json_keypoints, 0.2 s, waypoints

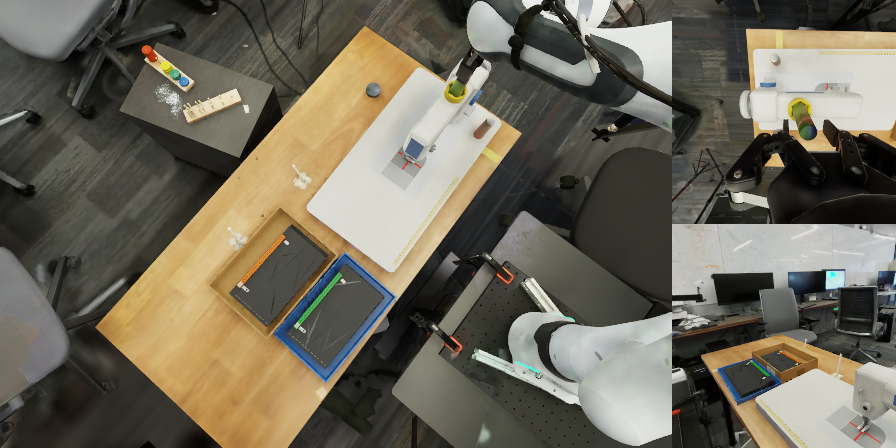R 539 -320 312, -1 0 -100, -5 100 0, 56. Camera 454 226 1007, 12 -14 -98, -76 -65 0
{"arm": {"points": [540.3, -319.9, 431.9, 541.1, -357.8, 311.9, 537.1, -282.2, 311.9]}}

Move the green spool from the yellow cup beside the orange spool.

{"arm": {"points": [541.6, -318.8, 432.5, 543.3, -356.5, 312.5, 539.1, -280.9, 312.5]}}
